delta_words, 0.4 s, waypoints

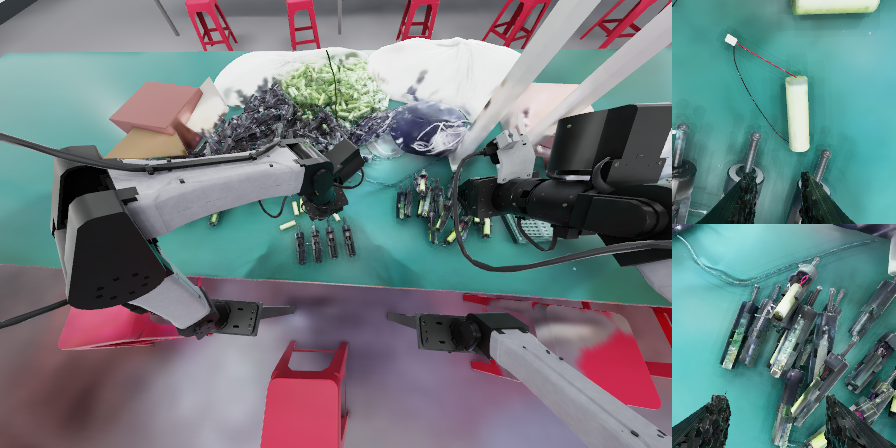R 268 347 220, -10 78 61, 99 0 17, 46. L -36 486 250, 6 98 18, 91 -13 40, 23. Camera 563, -3 92 39, 100 3 0

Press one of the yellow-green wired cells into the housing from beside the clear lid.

R right 0 close 1 L right 14 down 11 away 9 tipnear 7 ccw 4 tipright 2 close 1
